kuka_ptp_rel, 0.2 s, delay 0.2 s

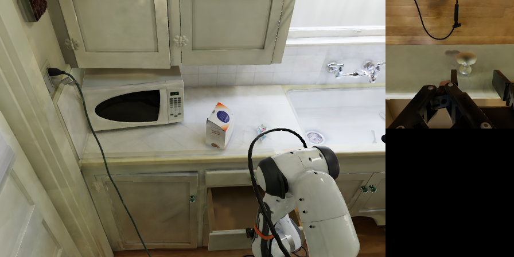R joints -20 57 -8 -137 -13 206 21, 391 -198 -223, 18 -11 -98, 54 84 1, 51. Camera 25 421 1064, 59 -42 -69, -58 -81 0

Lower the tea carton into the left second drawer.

PTP_REL {A1 -1.57, A2 -7.26, A3 3.45, A4 0.73, A5 1.17, A6 -10.01, A7 2.20}
GRIP(51.5)
